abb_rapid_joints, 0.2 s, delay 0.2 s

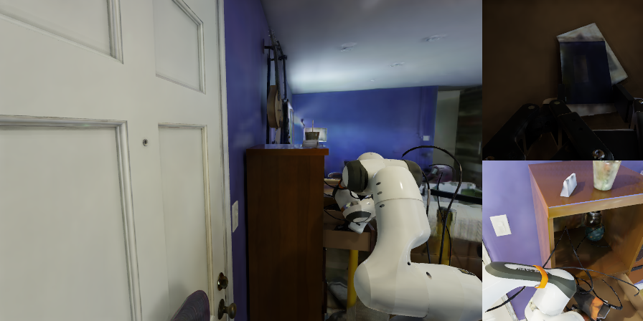R joints -73 35 0 -100 72 159 87, 736 236 -479, 46 49 -75, 73 -68 0, 52. Camera -625 97 100, 87 48 -13, 48 -88 -3
MoveAbsJ [-73.0,35.3,-0.1,-100.1,71.9,159.2,86.9], vmax, fine, tool0;
g_MoveTo 51.8;

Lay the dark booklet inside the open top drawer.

MoveAbsJ [-73.2,36.8,0.8,-97.5,73.6,160.3,86.6], vmax, fine, tool0;
g_MoveTo 12.5;
